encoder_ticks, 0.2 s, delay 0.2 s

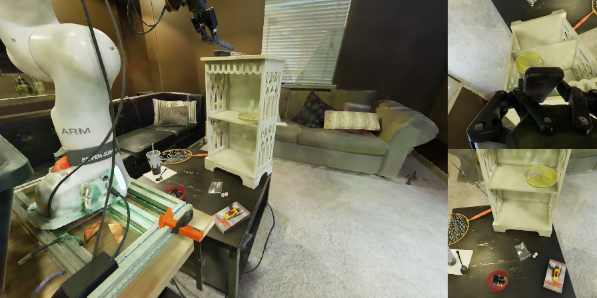R joints 7 -24 -4 -129 -20 129 36, 537 -25 795, 43 -21 -88, 40 92 -2, 57. Camera -204 -507 674, 79 45 -41, 49 -87 0
2128,1774,2002,581,1816,3521,2458,57

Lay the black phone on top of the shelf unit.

2114,1883,1970,726,1863,3556,2348,16
